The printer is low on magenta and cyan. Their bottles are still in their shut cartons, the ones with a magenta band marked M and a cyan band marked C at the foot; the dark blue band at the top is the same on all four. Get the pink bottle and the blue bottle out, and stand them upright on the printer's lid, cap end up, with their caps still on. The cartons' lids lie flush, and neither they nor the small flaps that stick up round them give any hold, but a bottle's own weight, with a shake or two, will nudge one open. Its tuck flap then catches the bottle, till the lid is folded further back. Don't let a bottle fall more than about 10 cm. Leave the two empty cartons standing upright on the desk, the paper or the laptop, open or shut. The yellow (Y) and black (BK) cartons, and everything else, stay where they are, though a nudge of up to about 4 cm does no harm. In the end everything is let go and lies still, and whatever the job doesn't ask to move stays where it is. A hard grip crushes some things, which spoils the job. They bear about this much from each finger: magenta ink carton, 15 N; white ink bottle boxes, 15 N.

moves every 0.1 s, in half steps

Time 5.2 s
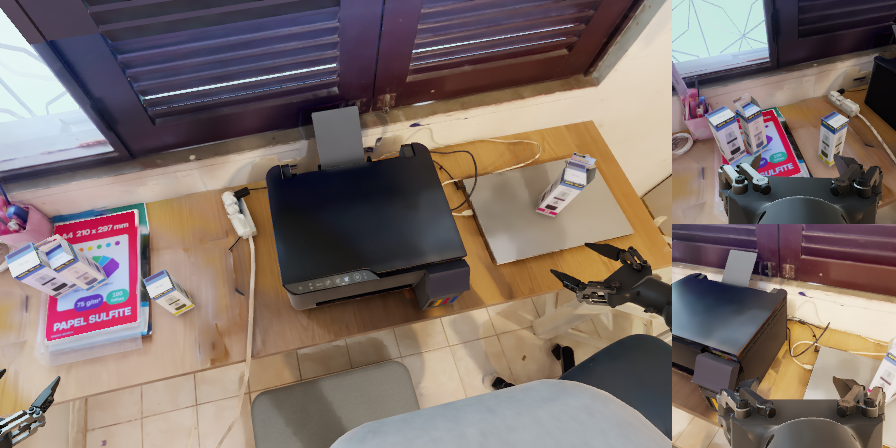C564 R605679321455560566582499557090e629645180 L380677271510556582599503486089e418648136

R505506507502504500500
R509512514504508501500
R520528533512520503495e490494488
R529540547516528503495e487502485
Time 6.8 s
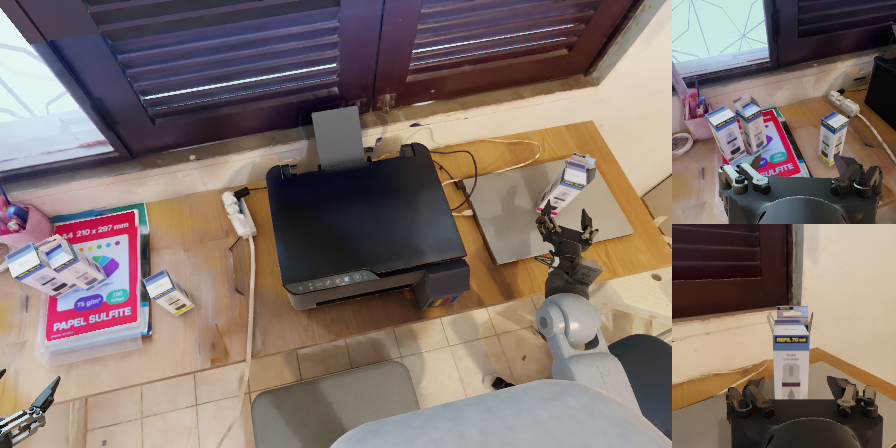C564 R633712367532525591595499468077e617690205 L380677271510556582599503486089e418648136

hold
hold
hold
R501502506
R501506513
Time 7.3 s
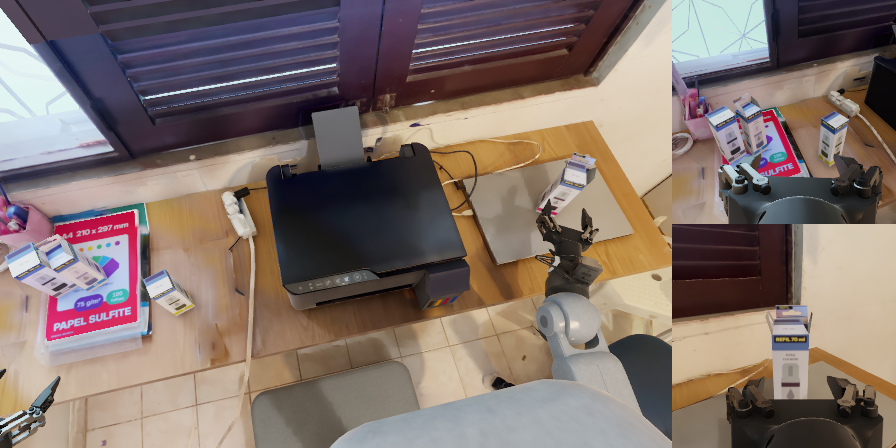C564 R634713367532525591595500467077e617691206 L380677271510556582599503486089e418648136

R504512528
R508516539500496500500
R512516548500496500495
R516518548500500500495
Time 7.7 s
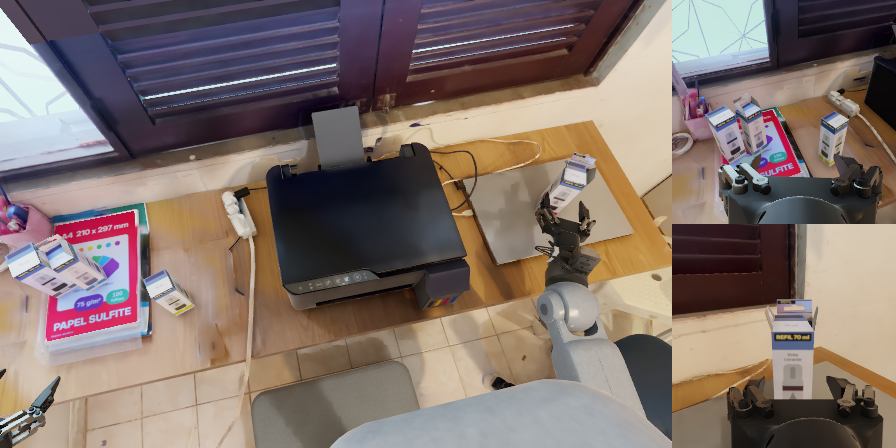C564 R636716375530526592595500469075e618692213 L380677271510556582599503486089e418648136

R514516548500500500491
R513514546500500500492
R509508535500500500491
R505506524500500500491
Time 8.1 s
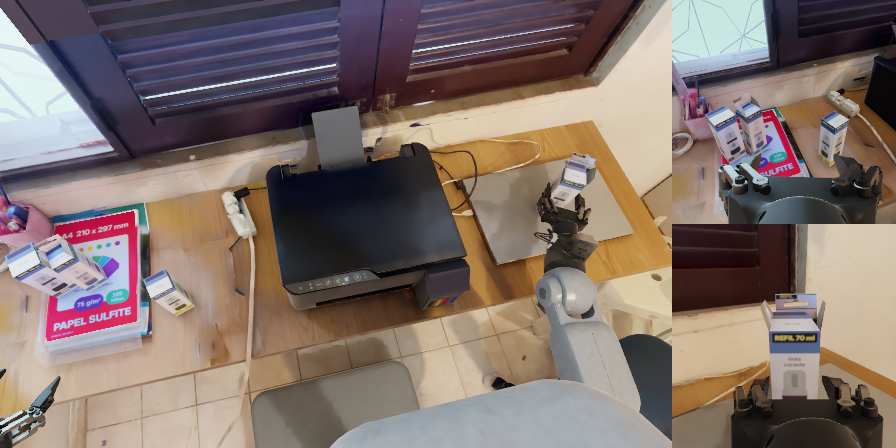C564 R638719382531526592595500468065e619694220 L380677271510556582599503486089e418648136

R502504511500498500491
R499502504500498500491
R500500500500500500491
R500500500500500500491
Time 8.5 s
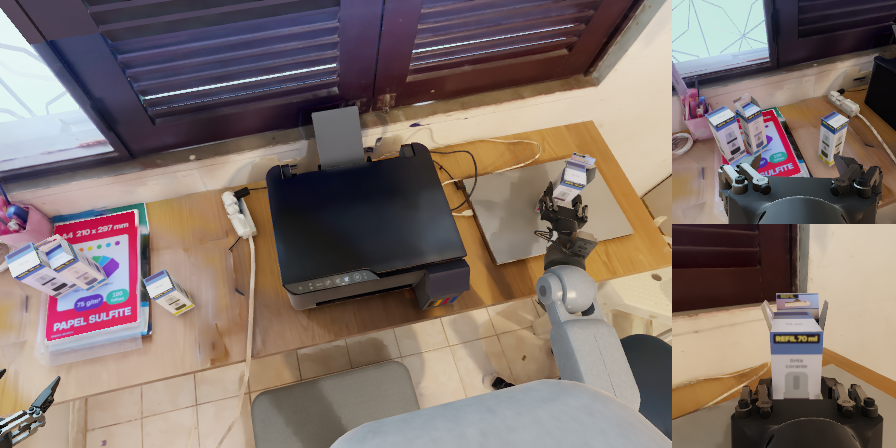C564 R638719383530526592595500469053e619694221 L380677271510556582599503486089e418648136

R500502500500500500493
hold
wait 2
R500494500
R500488500
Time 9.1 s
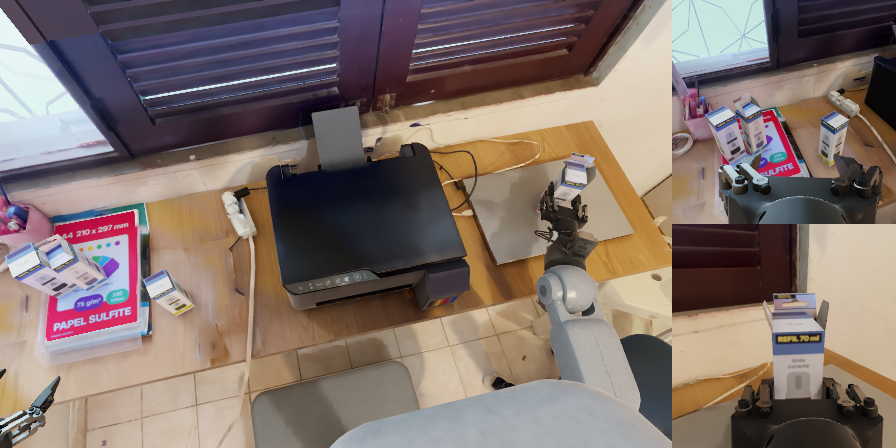C564 R638719383530526592595500469051e619694221 L380677271510556582599503486089e417647135

R498470500500500498500 L503500503e497460493
R498454502501498496500 L507498506502502500500e496450491
R485444505501492486500 L533498517507512506500
R476442505501488476500 L553494532512518511500
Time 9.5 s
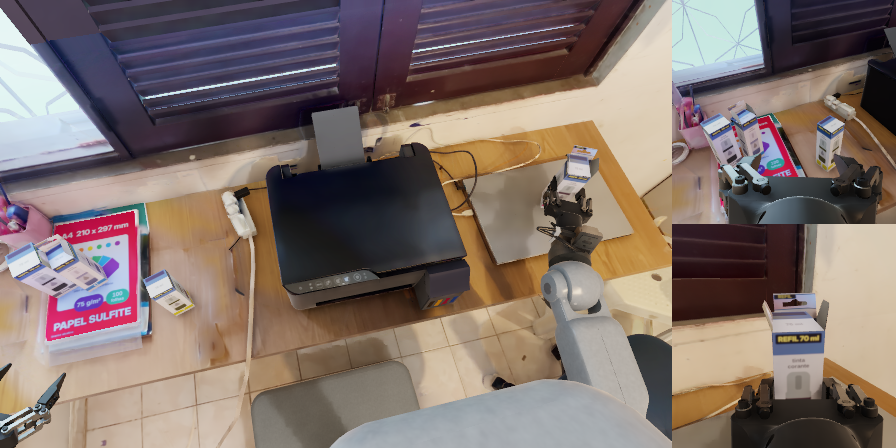C564 R636711383528524593596494472050e622691221 L384676273512553584598506482089e417642135

R458452507500480463500 L587492553519526514490
R445462509498474453500 L610486571525534518490e479506514
R437468509497470448500 L629486577527540518485e462506523
R434470510497470446500 L631486577528540520491
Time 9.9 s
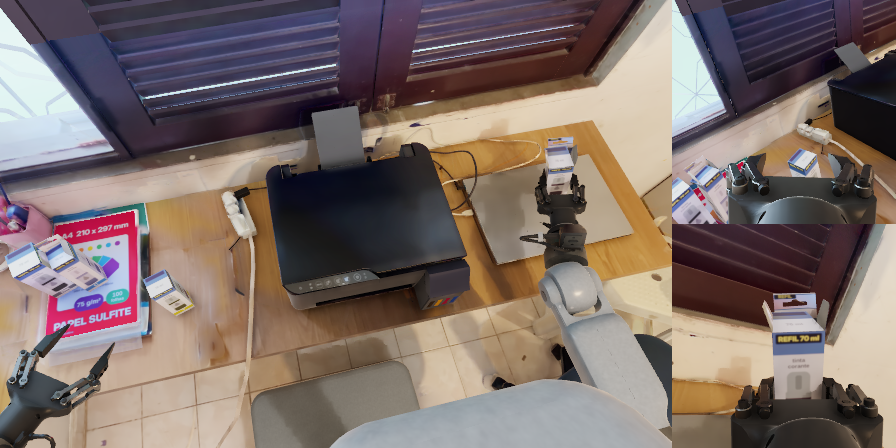C564 R626703385519517597592462488050e631681222 L405673287526540588590524463076e411644139

R434470510497470446500 L631486577528540520487
R432470510497468446500 L631484577529540518491
R432468510497468446500 L629484577529540518487
R434470510498470444500 L629486575528540520491
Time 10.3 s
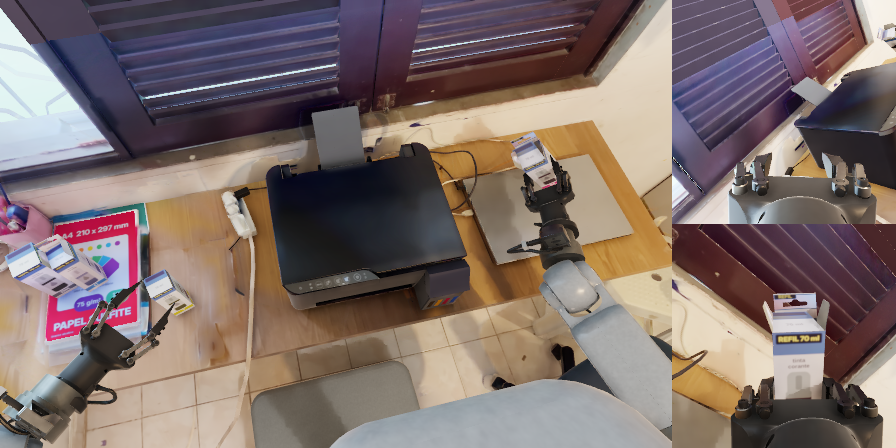C564 R614697387505514599572431506050e640668227 L430670303545527585571546448062e396644152

R430470512500470443500 L626488570529538518490
R424468510501468439500 L622490563527538516494
R416468511504466433500 L607494554526534514495
R412464512507466430500e524418558 L600494548526532512500
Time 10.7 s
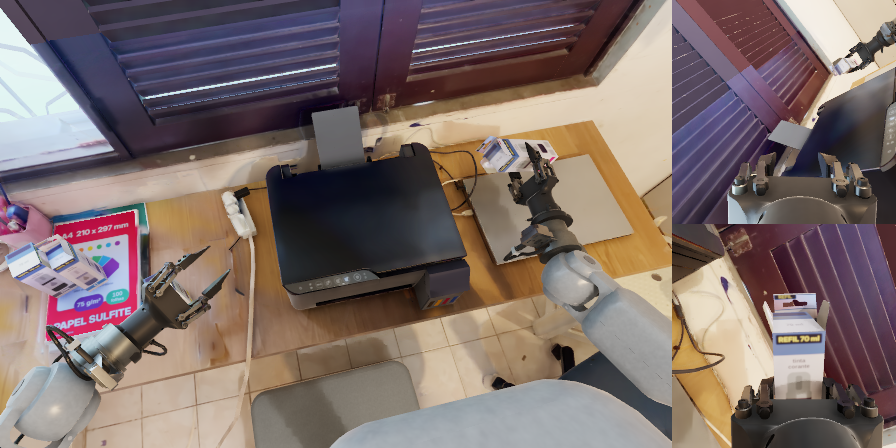C564 R599691389490513599531406516050e646652236 L454667316563516576551565444054e379636178

R407464513510466426500e517418565 L595498543527530510500
R405464512512464427500 L594500541527530510500
R403462512514464425500 L592504538525530509500
R406462510516466426500 L592502540527530510500
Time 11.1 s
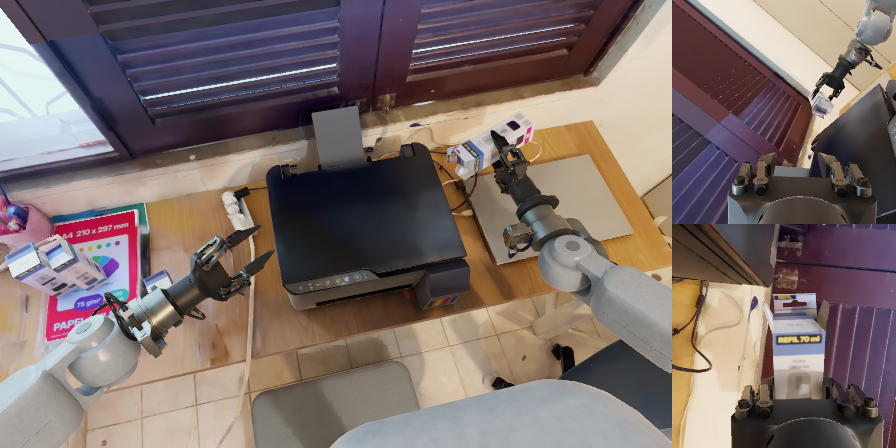C564 R582684391474515595476403508050e648638247 L473665324578506563535579449053e372624208

R410454501523468431500 L591502542526530512500
R417444495532470437500 L591498544527530510500
R428438483545474444500 L593496544528530510500
R432432475552474450500 L594498547530530511500
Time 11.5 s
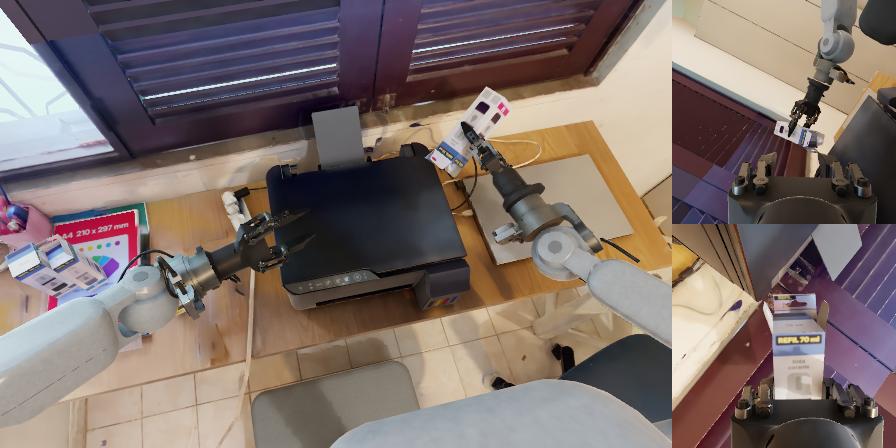C564 R566672390460504591437426476050e648633252 L493664332589501545518590461053e376619238

R431434467553474452500 L596494547530532511500
R438432466555474453500 L594494549529530508500
R445438470552476458500 L582494546527526508500
R456444478546480465500 L573496542523522507500
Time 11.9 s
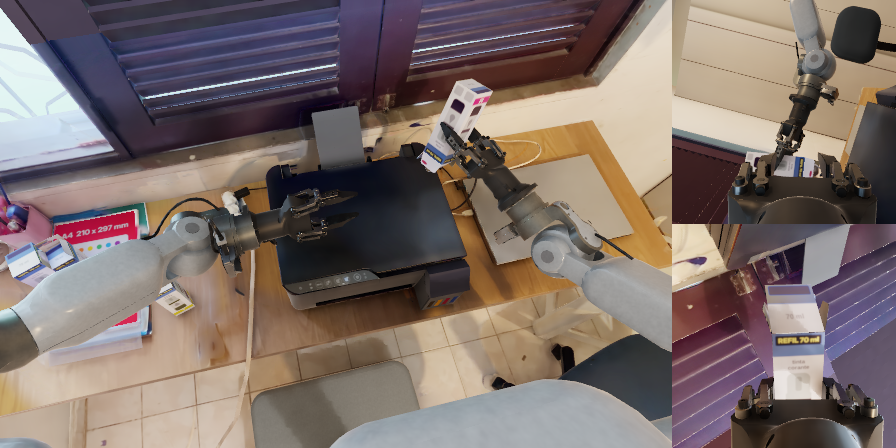C564 R554660383443487581427465442050e647632254 L512663340597500525505597477053e387620260

R466462485530486474500 L548496533517516506500
R479474491520490484500 L530498523512510503500
R493482496509496494500 L510500512
R498492500 L505500503
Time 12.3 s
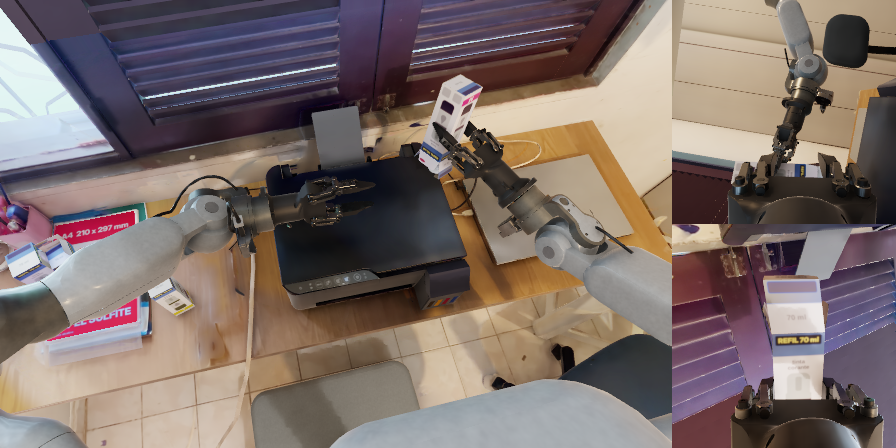C564 R550656381436484575427480434050e647630255 L517663344598501519503599484053e393621267

R498494500
R500494500
R498494500
R498496500
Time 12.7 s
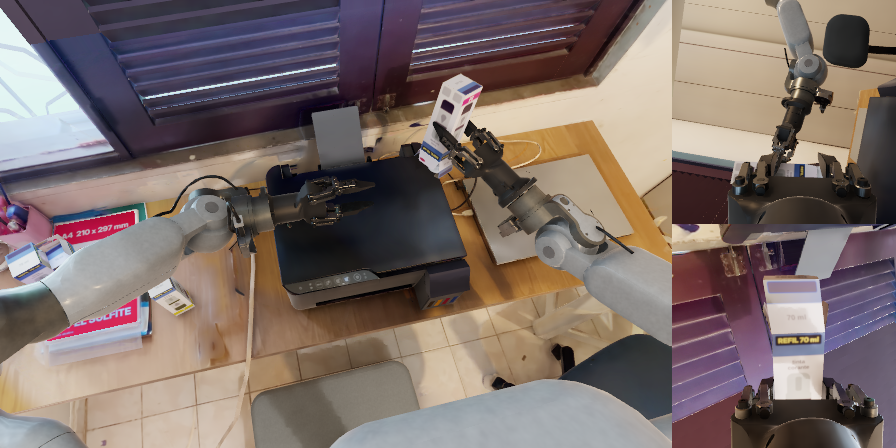C564 R550655381436484575427480434050e647631255 L517663344598501519503599484053e393621267

hold
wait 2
R500500498494500507500 L502500500
R499502496487500512500 L502500502
R496508489472500525500 L505502503
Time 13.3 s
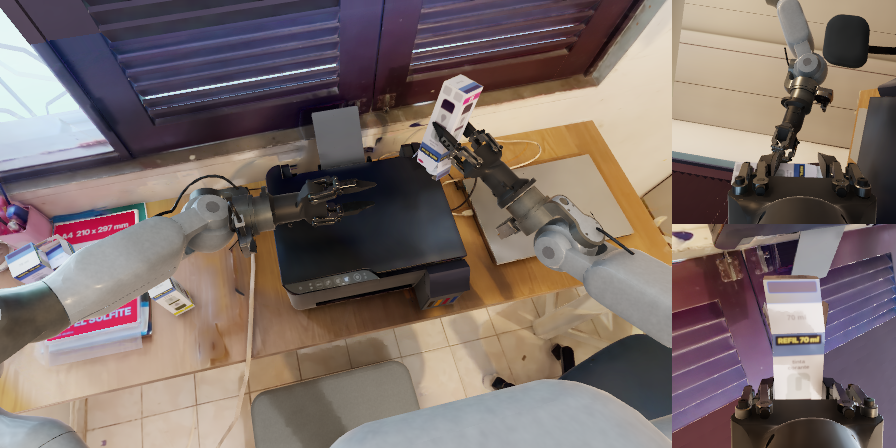C564 R550656381438485577429470437050e647632254 L518663344598501519503599484053e393621268

R497510487459502536500 L507502506
R496512481449502548500 L511502506
R496510479444502553500 L512502511
R497510477443502555500 L514502511
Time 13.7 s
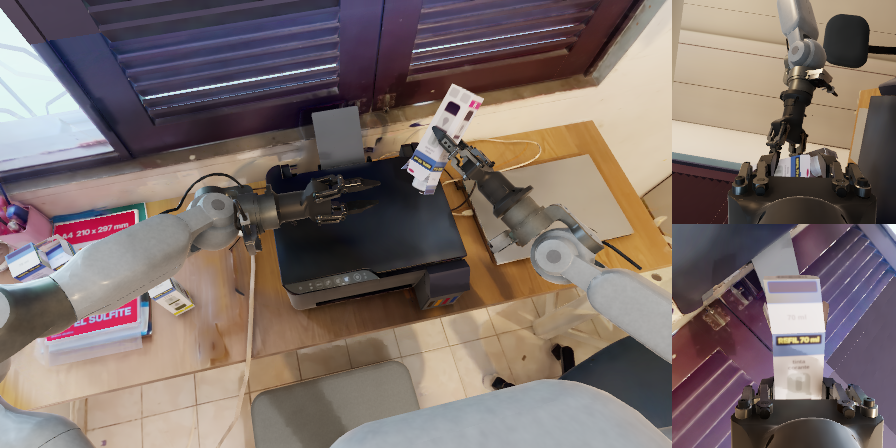C564 R549660378442496581446427458050e648638246 L520663345598500518502599484053e395622269

R497508477443502555500 L514504511
R495512476443500555500 L514504511
R495512474445498556500 L514504511
R496512479452498551500 L512502511e514492513
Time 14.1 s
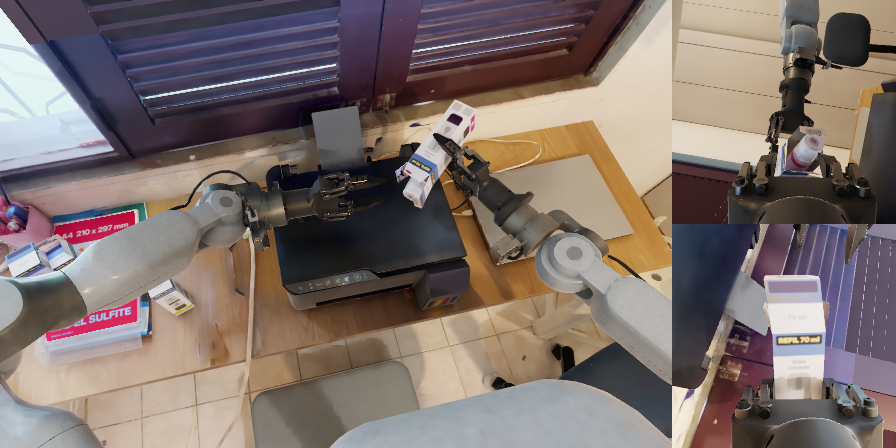C564 R547663373441507580481402495050e648645239 L523664347598500518503599484053e397622272

R500510482458500544500 L512502509e514492513
R499508487471498531500 L509504508
R500502492482498519500e500502492 L505502507
R503502497492500509500 L501502504
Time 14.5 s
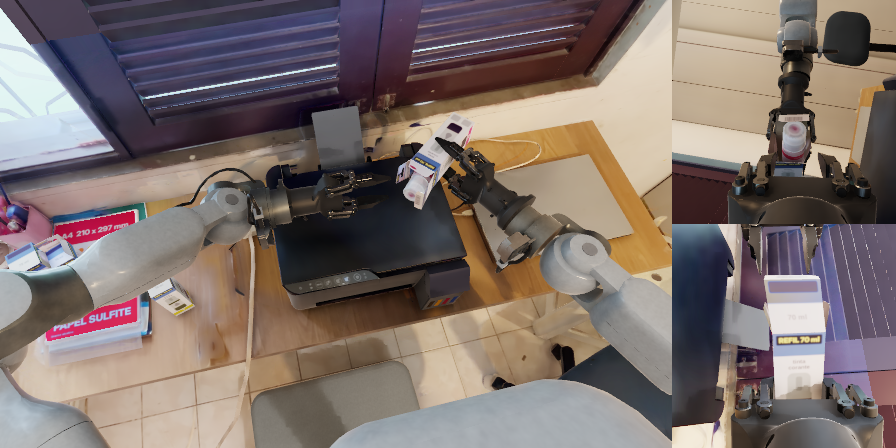C564 R547664370438510578500401513050e648648236 L525664348598501518502599484053e399622273

hold
hold
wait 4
L510498500500496500492
L521496498502490500492
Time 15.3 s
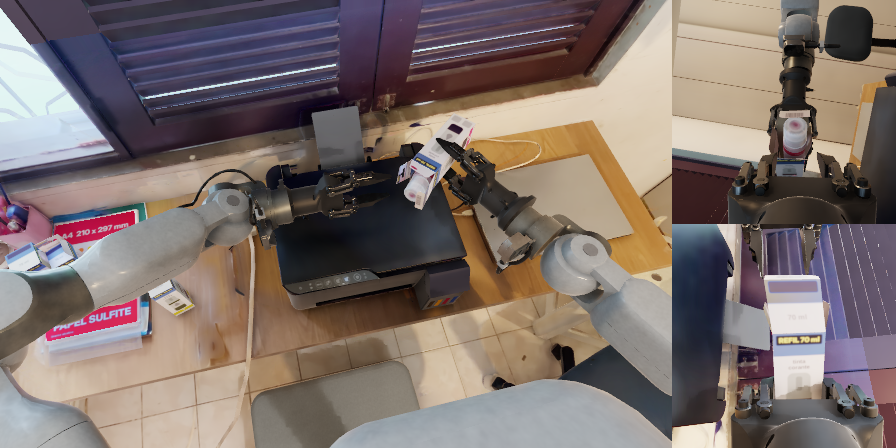C564 R547665370438510578501401514050e648647236 L526664349598500522503599484049e399622274

L542492486502490500490
L558488480502492498494
L565488473
L564492469
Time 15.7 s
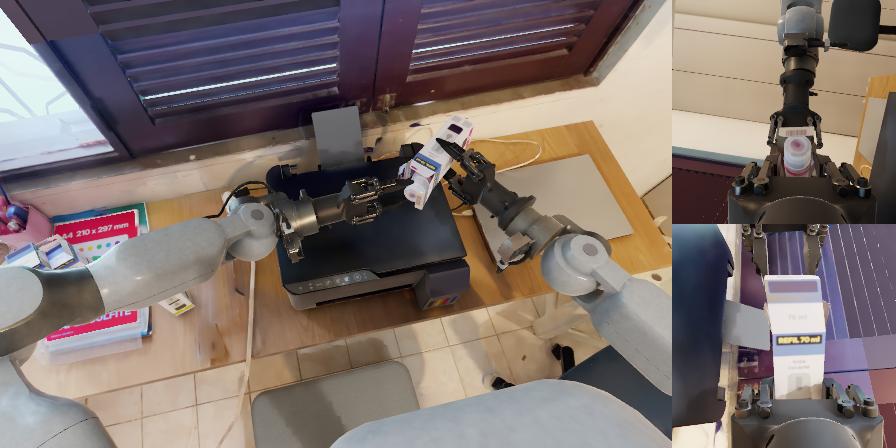C564 R547665370438510578501401514050e648647236 L536663346596500527504599486041e401621276

L549494472
L536492473
L520496482
L513496488
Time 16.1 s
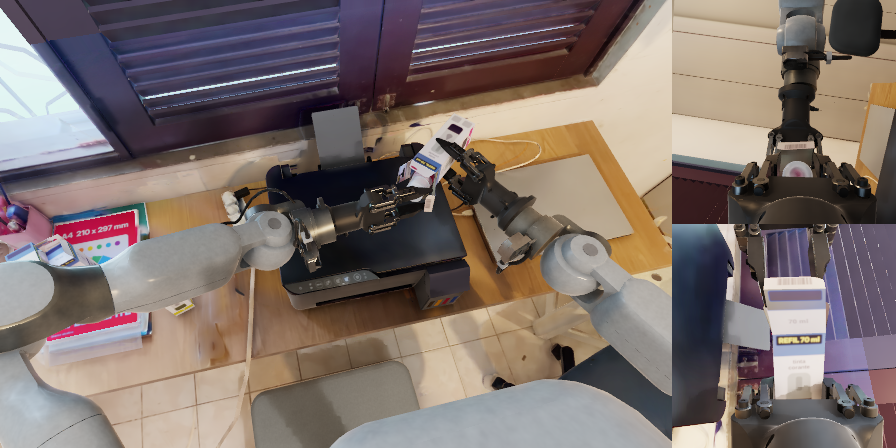C564 R547665370438510578501401514050e648647236 L542662342596500526504599486041e403621278

L492500507
L478502518
L470504526
L470504526
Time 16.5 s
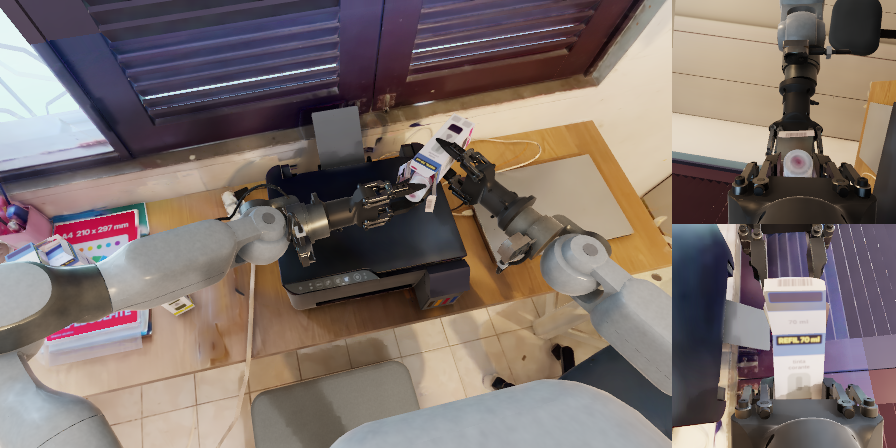C564 R547665370438510578501401514050e648647236 L539662345597500526504599486041e403622277

L482502517500498502481
L490502508500498502481
L496500501500500500487
L498500502502500500490
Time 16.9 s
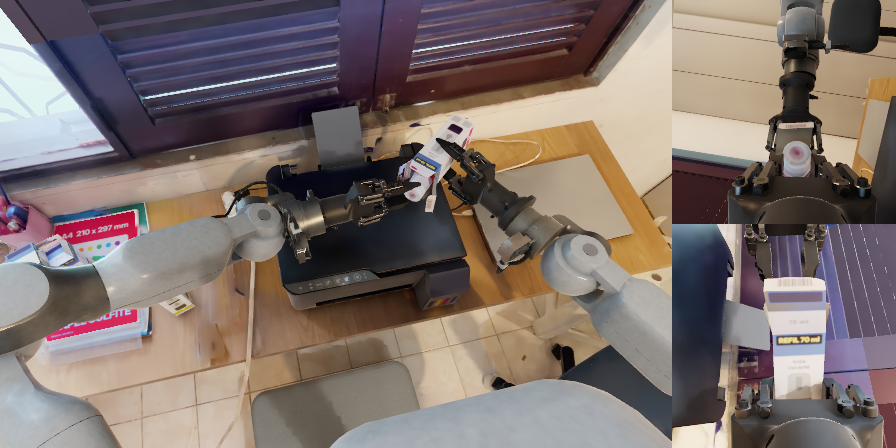C564 R547665370438510578501401514050e648647236 L538662346596500527504599485033e402621277

L498500502502500500490
L498500502500500500490
hold
R500500502 L493498494
R501500504 L488496489
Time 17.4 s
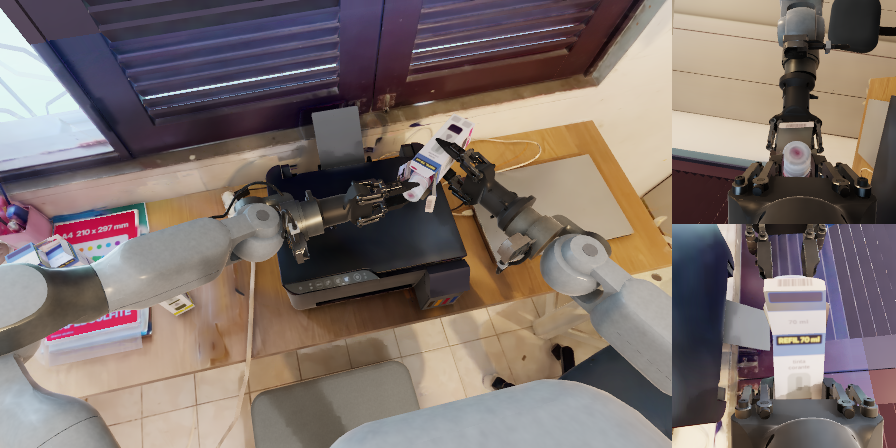C564 R547665370438510578501401514050e648647236 L537662346596500527504599485033e401621276

R505500507 L477494473500504500490
R508500510 L468490460
R509500514 L458488450498506500490
R511500517 L453486441498508500490
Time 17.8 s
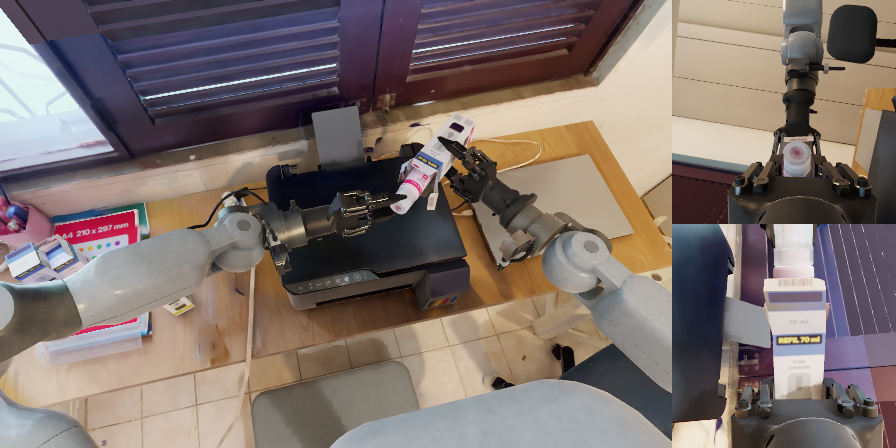C564 R548665372438510578501401514050e648647237 L529661338597500523504599485033e395619269

R513500517 L451486442498506502490
R515502516500502502500 L451486440
R534510515494508511500 L453488453486496499490
R548520514490514518500 L457492464474490498490
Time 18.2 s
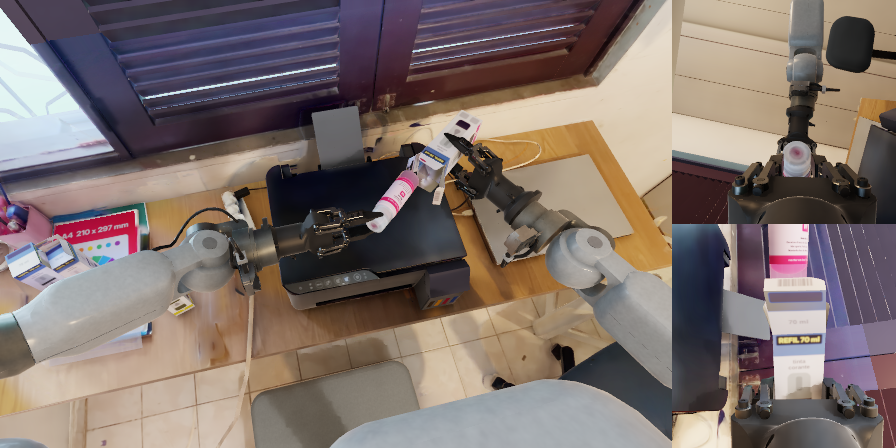C564 R553666375440510580506402516050e648648236 L519659329597502525504597477033e386616257

R581536515485524532500 L461496483459480499490
R601548516479530542500 L461498500449470499490
R617560515475534548500 L466500507443466498490e477482446
R622558514475538550500 L467502509439464499490e481484453
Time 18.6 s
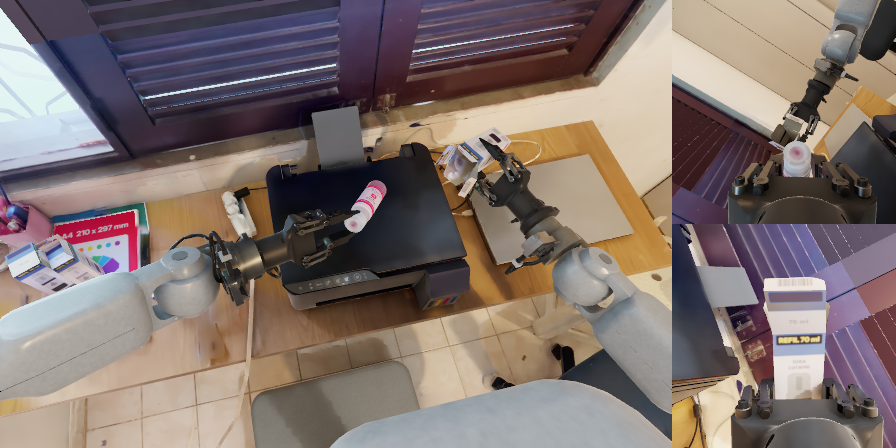C564 R572676378456507589539412526050e645655228 L510660330589515544514581443033e381612247

R626560513474538554500 L467500509439462499490
R623558510476538554500 L467494511441462498490
R627564511478538555500 L468496507443462498490
R625564510480538555500 L465496509443460500490
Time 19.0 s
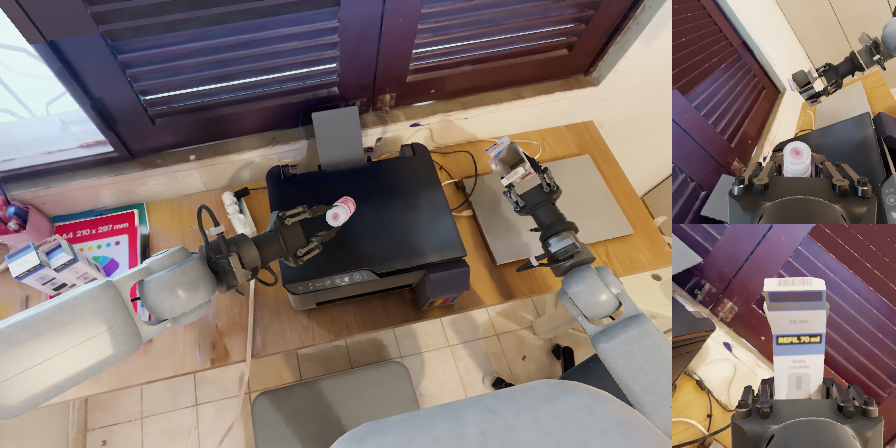C564 R597688380477510597576439524050e640665219 L501662333573538557537548420033e380607241

R629568511480538557500 L466494505444460502490
R627566509482538557500 L468492505446460503490
R625566508484538556500 L469490510449460501490
R623564510484538556500 L466492513451460502490
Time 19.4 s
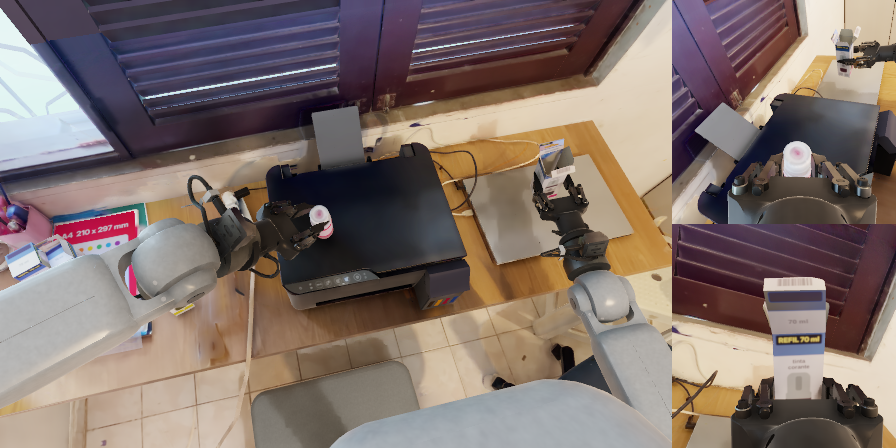C564 R623702382498519598597477506050e634675216 L494663334555563555561514422033e383599243

R600560509488530547500 L471498512461468502490
R580552509492524535500 L477502511471476502490e536434514
R548552504495516522500 L486514509481486502490e535436508
R524546503498508510500 L488518510493492505490
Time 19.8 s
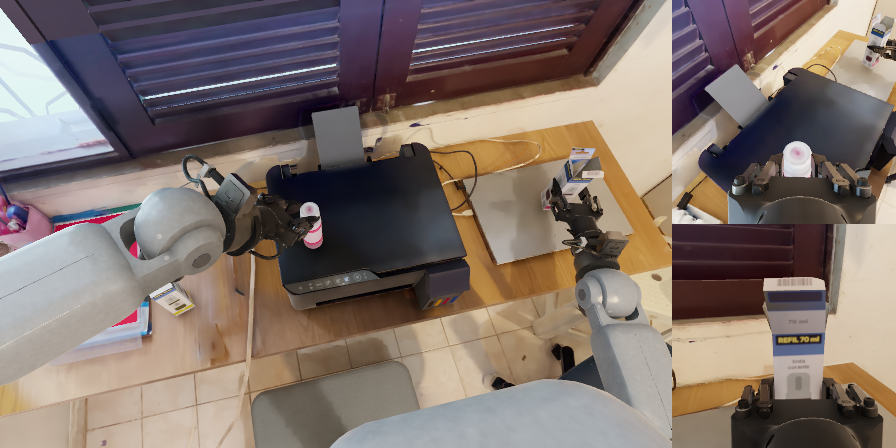C564 R637713383508525596600498492050e629682218 L490664335546574549572501431033e389589245

R506538501 L495522503
R502528502 L502518500e518470502
R499516504 L502514498e523460497
R500510502 L498508498
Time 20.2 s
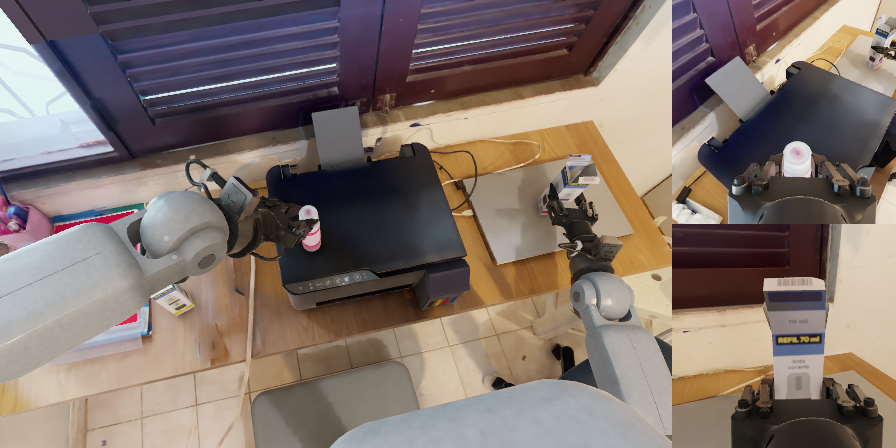C564 R637718383509526596600499491050e628684218 L489668336545574549573501432033e391585246

hold
L504502499e506488499
L504500499e506488499
hold
